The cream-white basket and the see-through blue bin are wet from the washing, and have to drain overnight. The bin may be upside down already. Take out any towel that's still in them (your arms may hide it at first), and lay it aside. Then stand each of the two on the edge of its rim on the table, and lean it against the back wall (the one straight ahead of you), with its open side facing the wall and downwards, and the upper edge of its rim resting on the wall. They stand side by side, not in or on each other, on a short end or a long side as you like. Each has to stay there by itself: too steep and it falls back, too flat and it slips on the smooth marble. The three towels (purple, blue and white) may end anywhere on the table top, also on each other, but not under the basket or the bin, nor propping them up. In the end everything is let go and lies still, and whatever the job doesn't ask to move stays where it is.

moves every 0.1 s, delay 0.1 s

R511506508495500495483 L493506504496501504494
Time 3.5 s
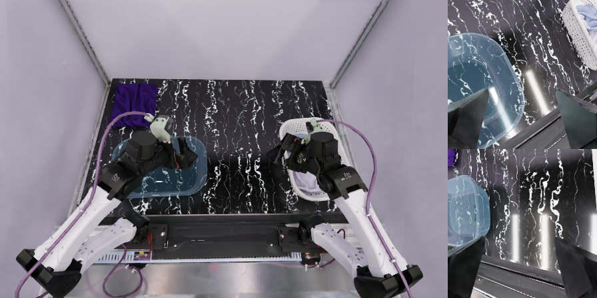C562 R549684346462561570585552501087 L473678346554547570584460463086

R523511517491500491483 L486512508492502509494
R527512520489500489488 L484514510491503511495
R529510524489498487500 L483512511490505512500
R528507521489495487500 L484507509491507511500
R526501518492494488500 L485504508492507510500
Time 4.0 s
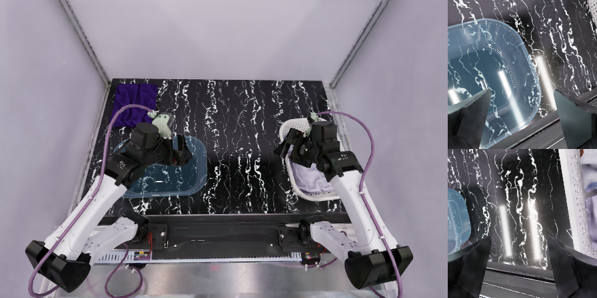C562 R558692353472576559591541490070 L466688350546564562589467469080

R529502521491495487500 L484503508492507510500
R530506521489495486500 L483506508491508511500
R529506519490496487500 L484505507492508510500
R533508521489497486500 L482507508491507511500
R536508520489497485500 L482508508491508511500
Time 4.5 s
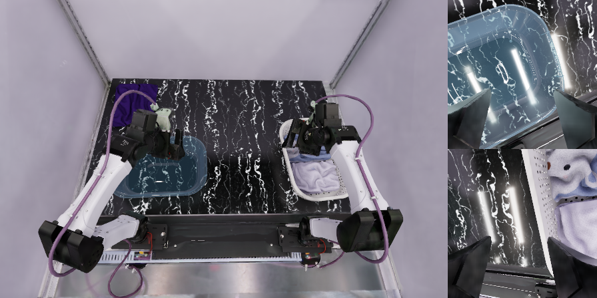C562 R567696361481586547595528487070 L460692354538577552592475469080

R534506520490497485500 L484506509492507510500
R536508522490497485500 L483506509491506510500
R538510520490498486500 L483506508491506510500
R541511523490498486500 L481506510491505511500
R533507516493499489500 L484503507494504509500
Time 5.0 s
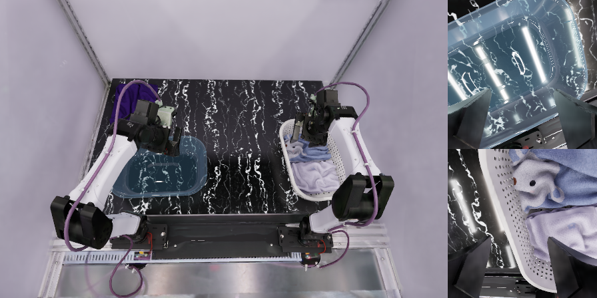C562 R579701370493594534598512486070 L454698357531587538592482466080

R531508516495498492500 L482504506494503510500
R529506515497498494500 L482502506495503509500
R530506518498498495500 L482502509494503509500
R528507518498499495500 L483503509494502509500
R522505515499498496500 L486501506495502507500
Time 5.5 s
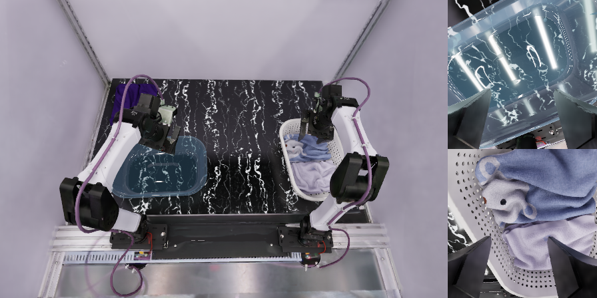C562 R590708376500597525599504486070 L449703360521594528593490464080

R514499512501498496500 L486500505496502507500
R510495509502498497500 L485500505496502507500
R507492507503499497500 L486500506496501507500
R506492507503499498500 L487500506496501506500
R506493507503500498500 L487500505496501506500
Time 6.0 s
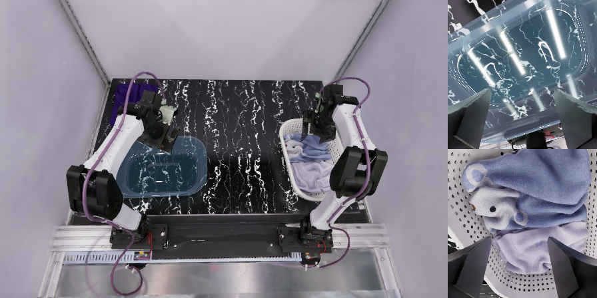C562 R592709378501597524599502487070 L446705362514596522592495462080

R506492507503500498500 L487499505496501505500
R506493506503500498500 L487499505496501505500
R504496504 L489498504497501504500
R502499501 L492496502498501503500
L494494501
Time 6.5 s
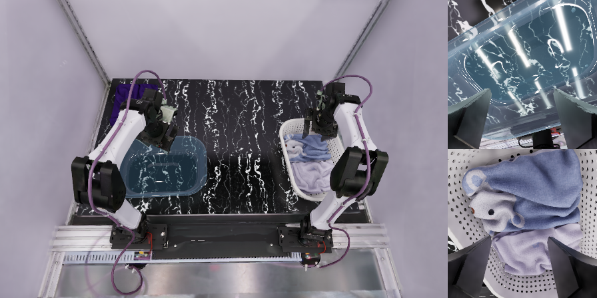C562 R594708379503596526599501487070 L443707364510598518592498461080

L495493501
L496493501
L496494501
L496495501
L497498500
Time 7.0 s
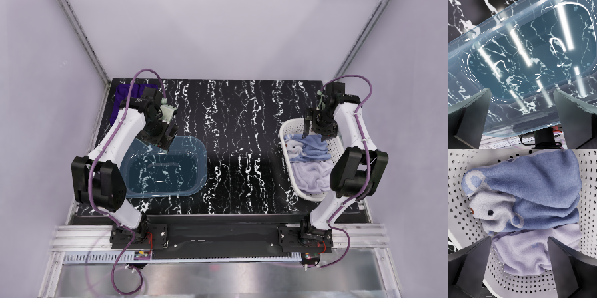C562 R594708379503596527599501487070 L442706364509598518592499460080

hold
hold
hold
hold
hold
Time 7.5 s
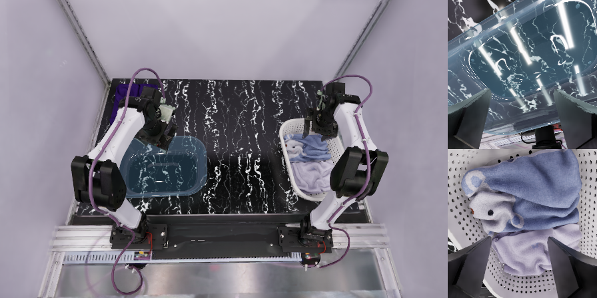C562 R594708379503596527599501487070 L442706364509598517592499461080

R501513501 L502512502
R502526502 L503524503
R503538502 L504535505
R503546501 L504544504
R504545504500501500500 L505544506
R504540505 L505538507
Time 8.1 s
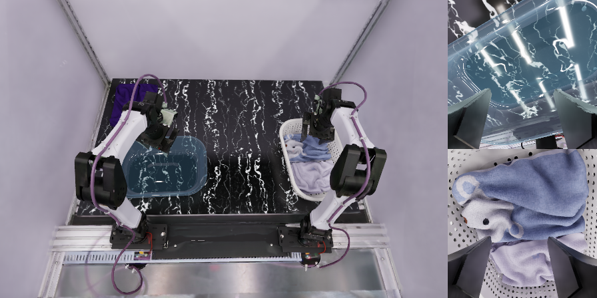C562 R594716380503596527599501487070 L442714364509598515592498461080

R504534505 L506531508504500499500
R503523504 L505522506504500499500
R503520503 L505515504503500499500
R502520500 L504510502
R502521498 L504508500
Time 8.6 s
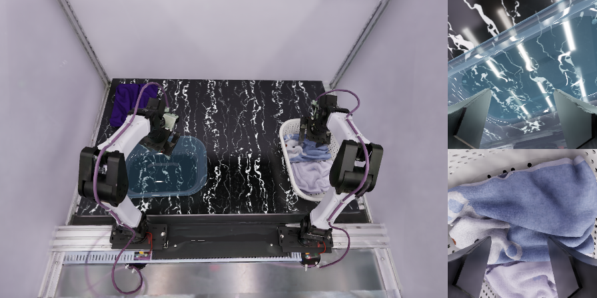C562 R595725382503596529599501486070 L442721366509598518592499461080

R502522497 L503508497
R502521496 L503508496
R502522496 L503507496
R501525495497501501500 L502504498
R500525493496501501500 L502502500
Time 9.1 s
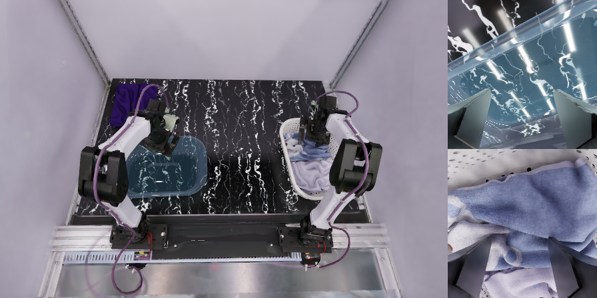C562 R596727384504595532599500486070 L442723366509598518592499461080

R500525491495501501500 L502501500
R499525488493501502500 L502501499
R499525487493501502500 L501500498
R499524486492501502500 L501500499
R499524486492501502500
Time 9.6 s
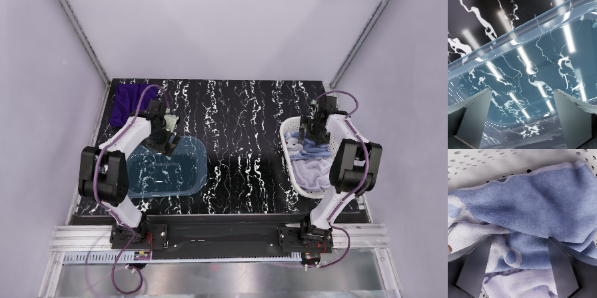C562 R596727385505594534599500486070 L443723366509598519592499461080

R499524486492500502500
R499524486492500502500
R499524486492501502500
R498526484491501502460
R498529482490501502460
R497531478488501503460
R497532475487501502466
R497531475487501502471
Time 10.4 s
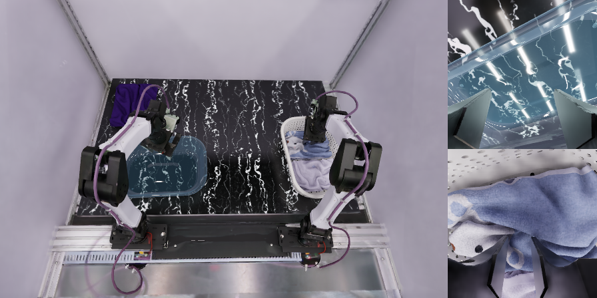C562 R596727386505593535599500486023 L443724366509598518592499461080

R497531475487500503484
R496530475487500503486
R496530475487500503486
R496530475487500503486
R496530475487500503490
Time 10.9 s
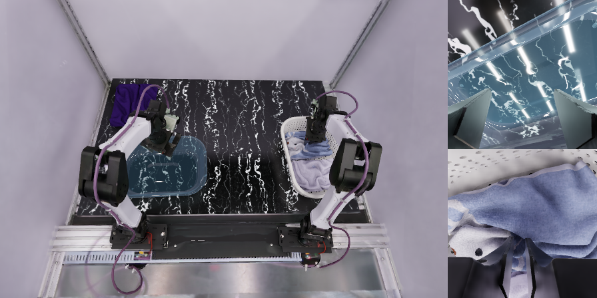C562 R596727386505593535599500486015 L443724366509598518592499461080

R496530475487500503490
R496530475487500503490
R496530475487500503490
R496530475487500503490
R496530475487500503490
R496530475487500503490
R496530475487500503490
R496530475487500503490
R496530475487500503490
R496530475487500503490
R497515477489500502490 L502499507501500500500
R497500479491500502490 L504499514502500499500
R497486481492500502490 L506499521503500499500
R497485481493500502490 L506496522505499499500
R498472487496500501490 L508493527507499498500
R499460493501500501490 L511492531508499498500
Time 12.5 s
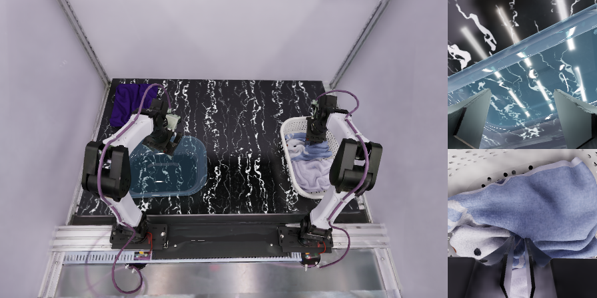C562 R596726383504595530599500486014 L444725368509598516592498461080

R500447499504500500490 L513492538509499497500
R500453499504500500490 L511493533509499497500
R500453498504500500490 L511493533509499497500
R500456496503500500490 L512493535510499497500
R500451496503500500490 L515492541511500496500
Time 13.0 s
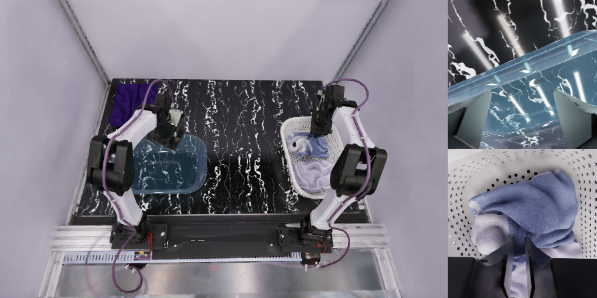C562 R596711386505593535599500486014 L447725376510597520592499461080

R500458496503500500490 L513493536510500496500
R500455496504500500490 L512492536510500496500
R500454494504500500490 L513492537510499496500
R500449496504500500490 L515491542511499496500
R500457496504500500490 L514492536510500496500
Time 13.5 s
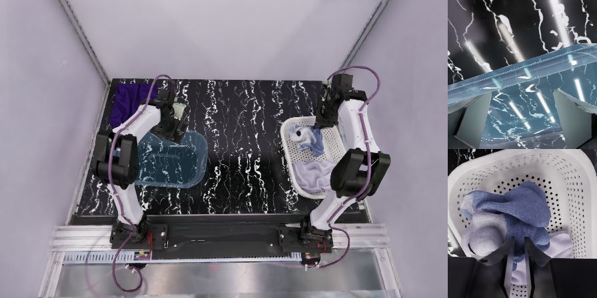C562 R597696388506591541599500486013 L450726385512596525592499461080

R500459498504500500490 L514491536510500496500
R500462500504500500490 L514491537510500496500
R501456504505500500490 L516490542511499495500
R501467505504500500490 L514491535510500496500
R503480513504500500490 L514491535510500495500
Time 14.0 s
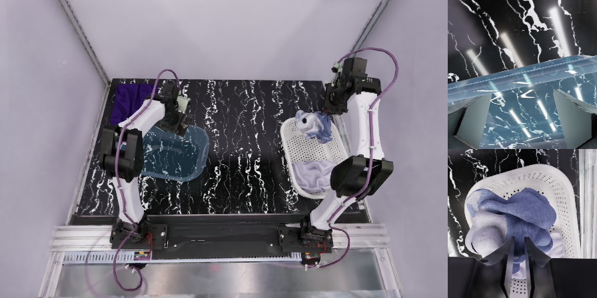C562 R597677392508585553599500486013 L454726394513594530592499461080

R504491521505500500490 L514490536510500495500
R506488532509500499490 L516490542512500495500
R505489527508500500490 L514490536511500496500
R507490534512500499490 L514490535511500496500
R508493541515500498490 L515489537510499496500
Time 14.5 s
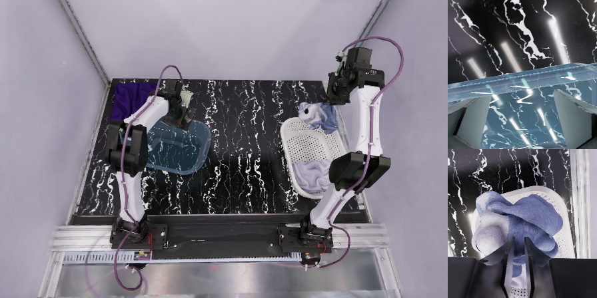C562 R599674399508581558599500486013 L457727401515593534592499461080

R510496551517500498490 L516488543511499495500
R508499544514500498490 L514489537510499496500
R508502546515500498490 L513490534510500496500
R509501548516500498490 L514489535511500495500
R510499554519500498490 L516488541512500495500
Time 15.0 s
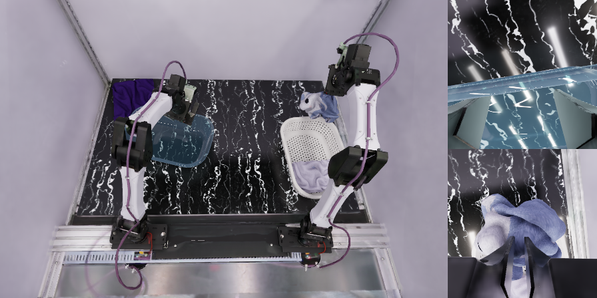C562 R601674412510573568599500485013 L460727409517591538592499461080

R508502545515500498490 L514488536511500495500
R509504546515500498490 L515488536511500495500
R509504547516500498490 L515488536511500495500
R510501553519500498490 L517487542512500495500
R509502543515500498490 L515487536511500496500
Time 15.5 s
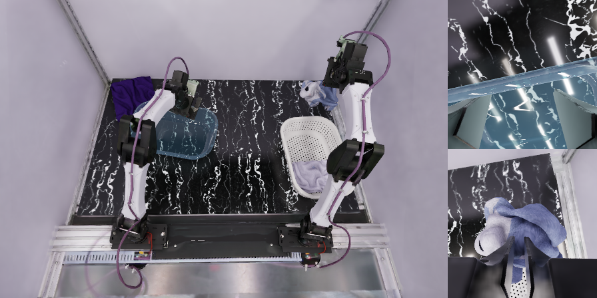C562 R604675428512558580599500485013 L464727419519588544592499461080

R509502544516500498490 L515487535510500496500
R509500546517500498490 L515487535510500495500
R510498553520500497490 L516486540511500495500
R509498543516500498490 L512488532509500496500
R509499543516500498490 L508478520508500496500
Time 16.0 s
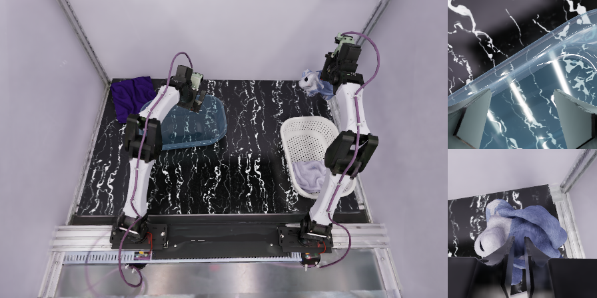C562 R606681443513547587599500485013 L468727430521584550592500461080

R509493544518500498490 L505467510507500497500
R510488549521500497490 L504456506507500496500
R509498545518500498490 L502443502508500496500
R508509538514500498490 L500433497509500496500
R507515532511500499490 L498424492509500496500
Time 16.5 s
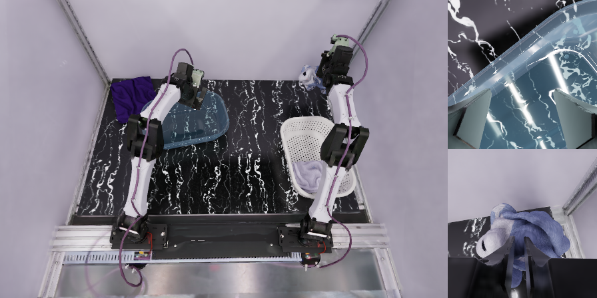C562 R608686456514537592599500485013 L469724430522584549592499461080

R506503523509500499490 L499429496510500496500
R505492517509500499490 L500440500510500496500
R504496514507500499490 L500456503508500497500
R504506514506500499490 L500469503506500497500
R504516515504500500490 L501471504506500497500
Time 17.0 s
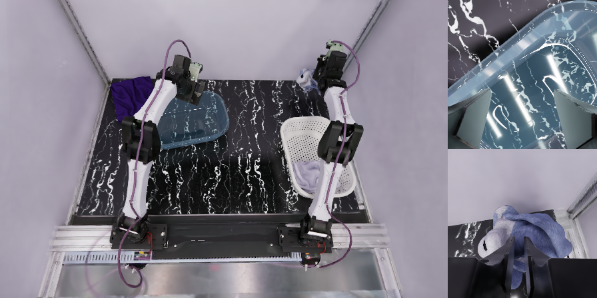C562 R609694461514535592599500485013 L468713427522583551592499461080

R504532514501500500490 L501472506507500497500
R504535513500500501490 L501471507508500497500
R504529513501500500490 L501471507508500497500
R503513511503500500490 L501472507508500497500
R503505511504500500490 L501474507507500497500
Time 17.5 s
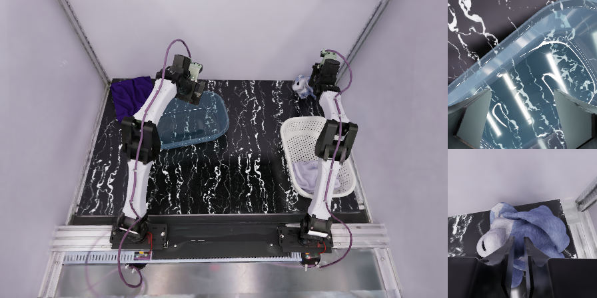C562 R610710463514541590599500485013 L468712427523583551592499461080

R503501511505500500490 L501479507506500498500
R503501511505500500490 L501489506504500499500
R503506510503500500490 L501500503
R503508508 L500507500
R503506508 L499508499
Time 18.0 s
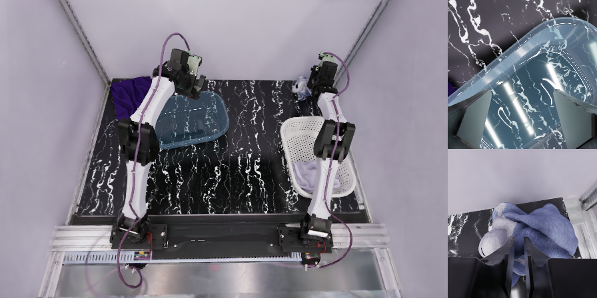C562 R610715465514541590599500485012 L469703429525578557592499460080

R502506506 L499508499
R502506506502500500490 L499508500
R503507507 L499508499
R503505506 L499508499
R502503506 L499508499
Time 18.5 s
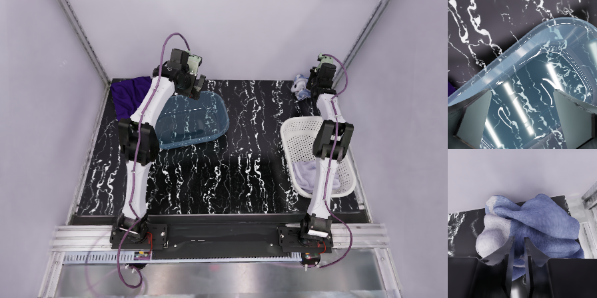C562 R610717466514542590599500485012 L469703429525578557592499460080

R502501505 L499508499
R502500505 L499508499
R502500505 L499507499
R502500505 L500507499
R501499504 L500506499
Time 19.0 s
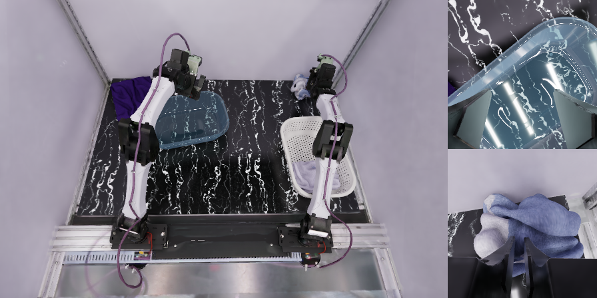C562 R610718466514541590599500485012 L469704429525578557592499460080

R501499502 L499506499
R501497501 L499506499
R501497501 L499505500
L500503500
L500502501
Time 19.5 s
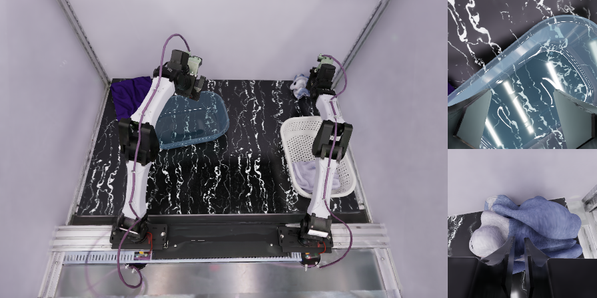C562 R611718467514540590599500485012 L469705428525579556592499460080

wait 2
L499497500
L499497500
L499497500
L500497500
L500497500
L500497500
L499497500
L499497500
L500497500
L500497500
L500497500
L500497500
R496506500 L500497500
R494510500 L500497500
R492514501 L500497500
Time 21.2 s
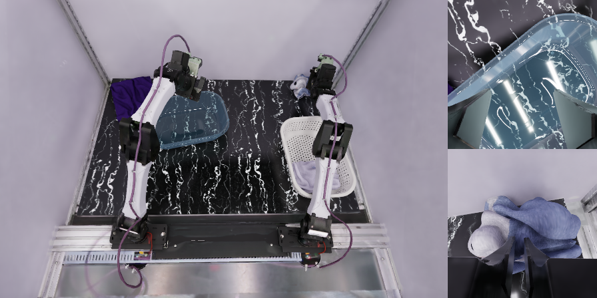C562 R611718467514540591599500484012 L469706428525579556592499460080

R491514500 L500497500
R491514500 L500497500
R491516500 L500498500
R490517500 L500498500
R489519500 L500498500
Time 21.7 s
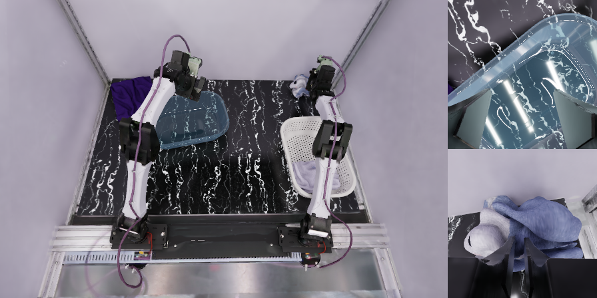C562 R611719467515539591599500484012 L469706428525579556592499460080

R487520500 L500498500
R486521500 L500498500
R487521500 L500498500
R487521499497500501490 L500498500
R487522499496500501490 L500498500
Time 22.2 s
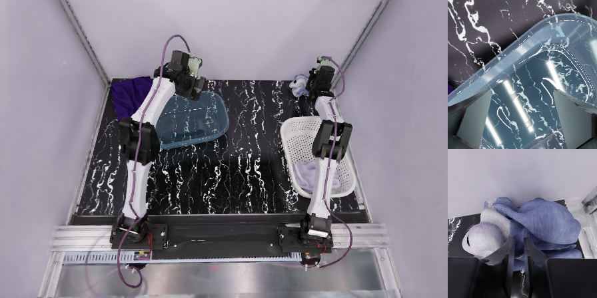C562 R611719468515537592599499484012 L469706428525579556592499460080

R488522498496500501490 L500498500
R488523498496500501490 L500498500
R488522498496499501490 L500498500
R488523498496499501490 L500498500
R488523498496499501490 L500498500
R488523498496499501490
R488523498496499501490 L500498500
R488523498496499501490
R488523498496499501490
R488523498496499501490
R488523498496499501540 L501500487498505504480
R488523498496499501540 L502500474496511509480
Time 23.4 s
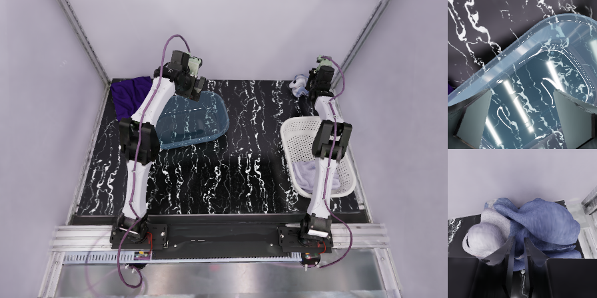C562 R611719468515537592599499484013 L469706428525579556592499460078

R488523498496499501540 L501502462494517514485
R488525497495499501522 L502507453492520517500
R490505496496500501518 L502513454491520517500
R493484495497500501511 L500518459491518516500
R498467492497501501500 L498520463491516515500
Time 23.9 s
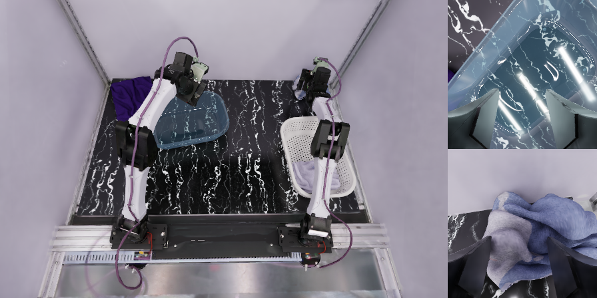C562 R608722468514538591599499485069 L470702417523584549583510445060

R501464493 L495519473492511512500
R501448490 L496517472492511512500
R501431487500501501500 L497515471492512512500
R500418484 L498516465491513514500
R501420488503501500500 L498515471492511511500
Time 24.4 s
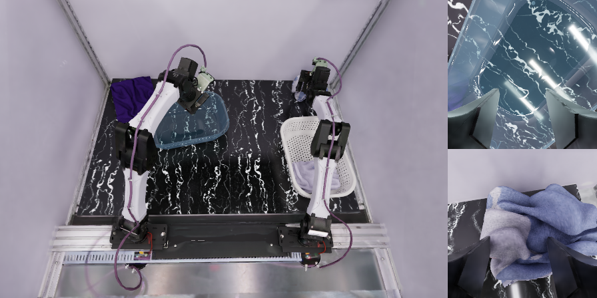C562 R607723464514547587599499485069 L470704409519589542572516433060

R502426493506501500500 L497514479494507508500
R501436482502501500500 L496515479493507508500
R500447468497501501500 L495516473492509510500
R499449455492501502500 L496516467491512513500
R501449463495501501500 L498515470492510511500
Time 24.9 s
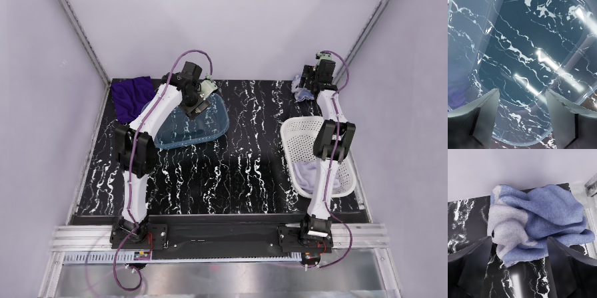C562 R606713459513551585599499485069 L470704403515591537564520426060

R501451462495501501500 L498514470492511511500
R501460457493501502500 L496515469492511512500
R500470447488501503500 L494516466491512514500
R501470457491501502500 L495515471492510512500
R501466457492501502500 L495515470492511512500
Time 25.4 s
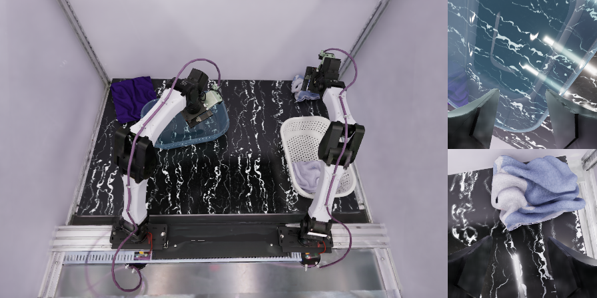C562 R604706444512563577599499485069 L471704393509594532550523416060

R502466454491501502500 L494515469491511513500
R502469445488501503500 L492516465490513514500
R503469455491501502500 L494515470491510512500
R504470452491502502500 L494515469491511512500
R503473449490502503500 L493514469491511513500
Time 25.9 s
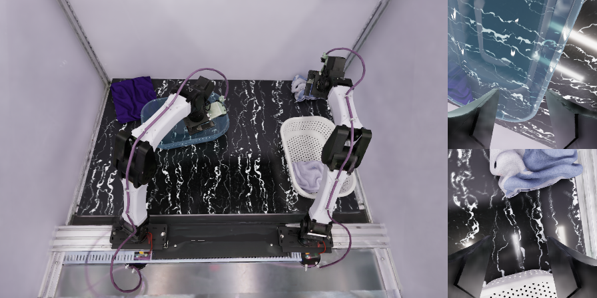C562 R603701431511572568599499485069 L472705386504596527537524410060

R501477442487502503500 L492515465491512515500
R502476452491501503500 L493514470491510513500
R502477451491502503500 L492513477492507510500
R501480448491502503500 L490513486494503507500
R500482442489502504500 L490513489494501506500
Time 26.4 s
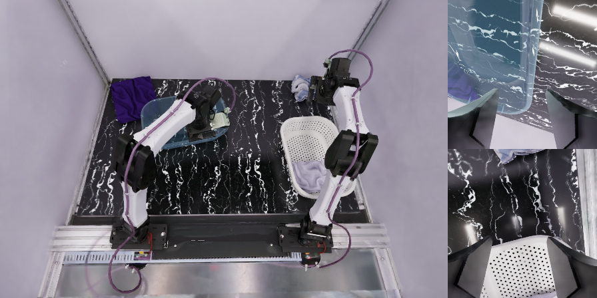C562 R602700418510581558599499484069 L473705379499597524525523406060

R500481452492502503500 L490513489494501506500
R500481452492502503500 L491513490494501505500
R500485450492502503500 L492512490495501505500
R499490442490503504500 L494509493496500504500
R500487452492502503500 L498505497
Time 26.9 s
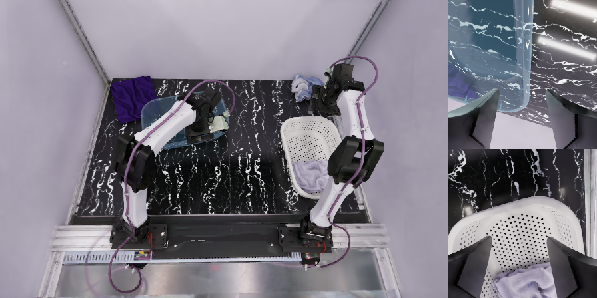C562 R601700403509588546599499483069 L470707377495598520523521405060

R500487454493503503500 L499502500
R499489453493503504500 L501502501
R498495444491503504500 L501502501
R499492453493503504500 L502502501
R499491454494503503500 L501502501
